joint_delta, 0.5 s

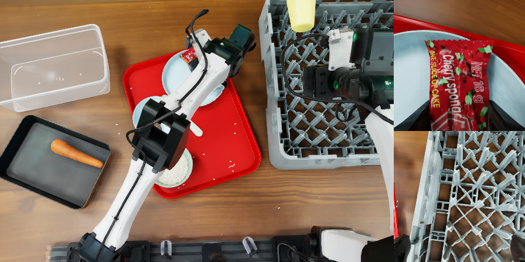R joints -5 83 74 -46 -4 -9, 373 -261 217, 55 5 -83, 10 -100 0, 83. L joints -33 157 140 -62 -35 -61, 516 11 24, 46 37 -81, 54 -84 -8, 46. Camera 40 23 891, 30 0 -95, -3 -100 -1

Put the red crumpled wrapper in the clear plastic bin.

R500500500500500500501 L544354442458496451496
